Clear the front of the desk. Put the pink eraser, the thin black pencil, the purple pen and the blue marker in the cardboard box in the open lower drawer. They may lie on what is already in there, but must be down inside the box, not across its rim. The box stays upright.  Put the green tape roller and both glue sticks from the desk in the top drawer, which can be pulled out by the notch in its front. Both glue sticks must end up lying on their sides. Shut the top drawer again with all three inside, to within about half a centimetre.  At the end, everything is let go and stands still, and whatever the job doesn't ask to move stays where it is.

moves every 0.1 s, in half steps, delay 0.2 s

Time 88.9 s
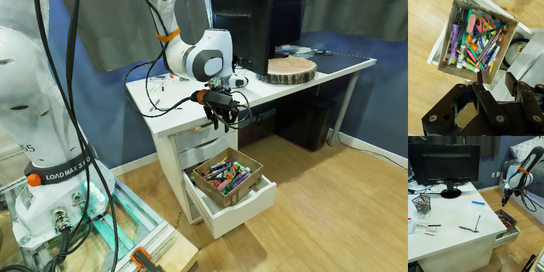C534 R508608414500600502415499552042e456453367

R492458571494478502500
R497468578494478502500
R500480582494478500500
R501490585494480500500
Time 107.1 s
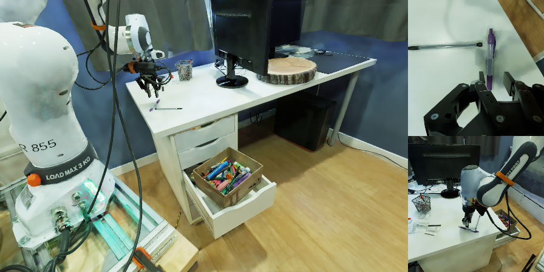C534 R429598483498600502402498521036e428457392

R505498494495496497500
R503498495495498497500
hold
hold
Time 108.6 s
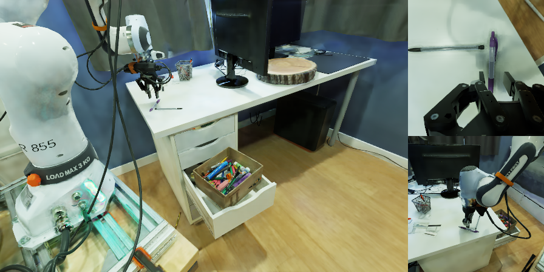C534 R429599482499600499402500520036e429458393

R498544513
R500534513
R502526512
R502518512505500496500
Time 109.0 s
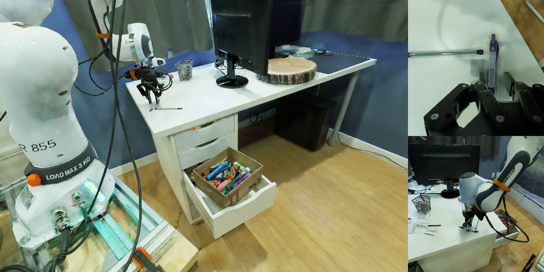C534 R428606481499600497402499520036e430462396

R503514511505500496500
R503510511506498498500
R503508510506498498500
R503506510
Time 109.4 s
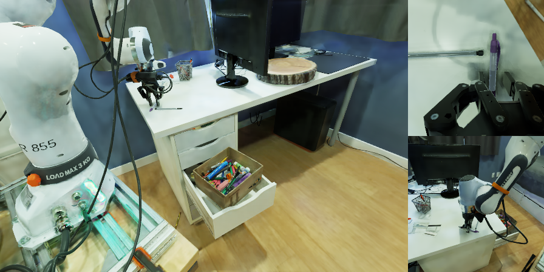C534 R428609482499600497402499520036e430464398

R503506510
R502506508506500498465
R504504507506500498465
R501506504504500499468
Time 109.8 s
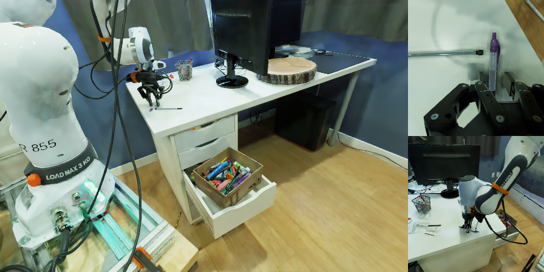C534 R428609482499600498402499520035e430464398

R498506499502498499477
R495506497500498500487
R496506495500498500490
R496494495500500500490
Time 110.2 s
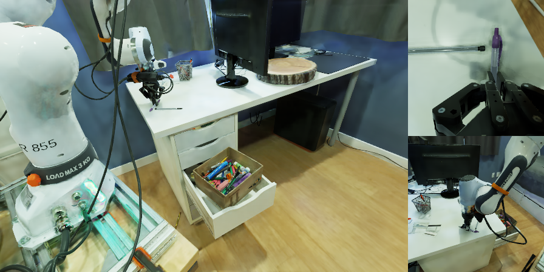C534 R429609483500600499402500520011e430464398

R496482495500500500490
R496464495
R496446495
R498440494
R497438490
R497450484
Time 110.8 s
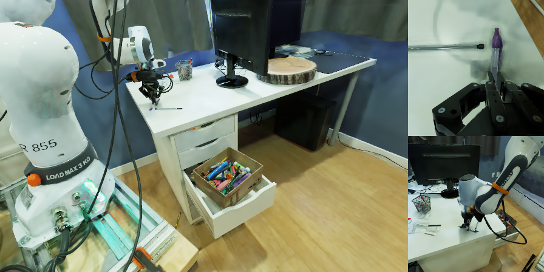C534 R429607484500600501402500520011e430464397

R496462480
R495472476
R493478477
R493478477
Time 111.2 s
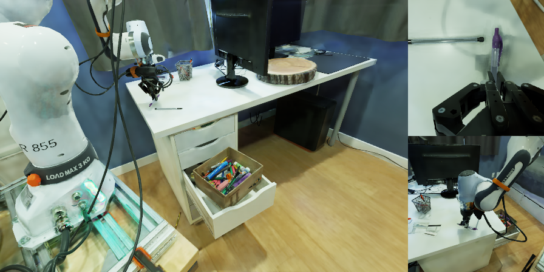C534 R429603486501600502402501520011e429461396

R494480479
R497482484
R501490489
R502496493
